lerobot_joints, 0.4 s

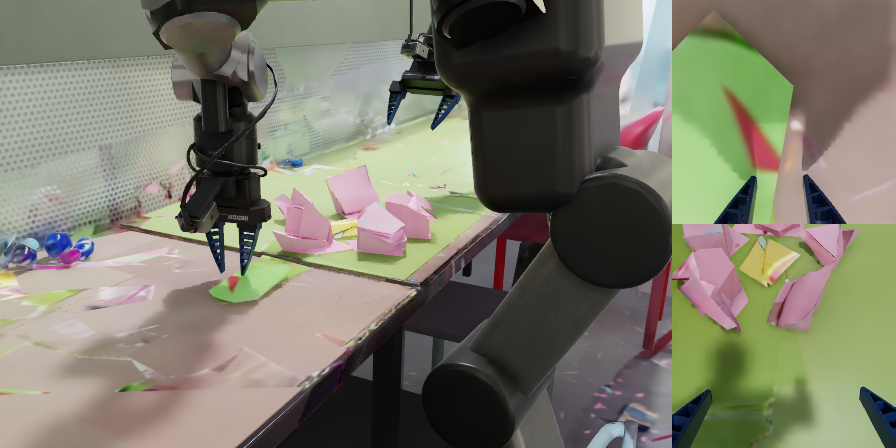R joints -55 -100 68 -87 35 -66 -10, 333 -332 167, 5 62 -79, 100 -9 -1, 101. L joints -73 64 -85 -104 -101 -63 103, 348 208 18, -1 0 -100, 96 29 -1, 29. Camera -302 913 373, 53 -80 -29, -83 -55 0
{"right_j1.pos": -54.7, "right_j2.pos": -99.9, "right_j3.pos": 68.0, "right_j4.pos": -87.5, "right_j5.pos": 34.9, "right_j6.pos": -66.3, "right_j7.pos": -9.5, "right_grip.pos": 100, "left_j1.pos": -72.6, "left_j2.pos": 63.7, "left_j3.pos": -85.3, "left_j4.pos": -104.4, "left_j5.pos": -101.3, "left_j6.pos": -63.1, "left_j7.pos": 102.9, "left_grip.pos": 29}

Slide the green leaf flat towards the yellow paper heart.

{"right_j1.pos": -54.7, "right_j2.pos": -99.9, "right_j3.pos": 68.0, "right_j4.pos": -87.5, "right_j5.pos": 34.9, "right_j6.pos": -66.3, "right_j7.pos": -9.5, "right_grip.pos": 100, "left_j1.pos": -73.2, "left_j2.pos": 64.3, "left_j3.pos": -84.9, "left_j4.pos": -105.4, "left_j5.pos": -100.7, "left_j6.pos": -63.8, "left_j7.pos": 102.8, "left_grip.pos": 32}
